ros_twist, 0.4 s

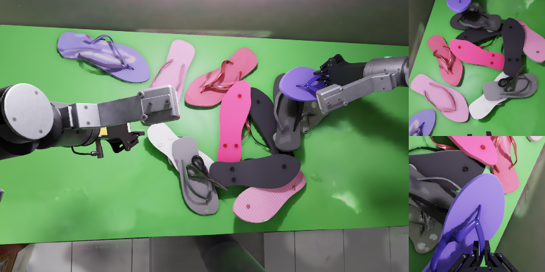R 498 -189 169, 22 27 -94, 87 39 32, 6. L 358 244 270, 8 -45 -89, -99 -17 0, 21. Camera 302 203 848, 7 -15 -99, -1 -99 15

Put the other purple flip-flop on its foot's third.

right_twist: {linear: {x: 0.083, y: -0.116, z: -0.038}, angular: {x: -0.20, y: -0.07, z: 0.21}}
right_gripper: {position: 0.000}
left_twist: {linear: {x: 0.000, y: 0.000, z: 0.000}, angular: {x: 0.00, y: 0.00, z: 0.00}}
left_gripper: {position: 0.022}
